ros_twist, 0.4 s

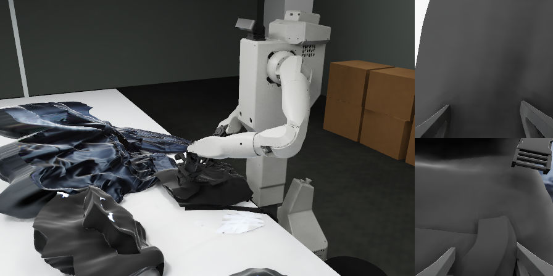R 338 -92 70, 62 17 -77, 26 -97 -1, 53. L 496 109 100, 13 -38 -91, -94 -34 1, 71. Camera 967 1698 927, -32 -88 -34, -94 34 0

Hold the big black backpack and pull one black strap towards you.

right_twist: {linear: {x: -0.042, y: -0.009, z: 0.001}, angular: {x: 0.00, y: 0.00, z: 0.00}}
right_gripper: {position: 0.047}
left_twist: {linear: {x: -0.001, y: -0.001, z: 0.000}, angular: {x: 0.00, y: 0.00, z: 0.00}}
left_gripper: {position: 0.072}
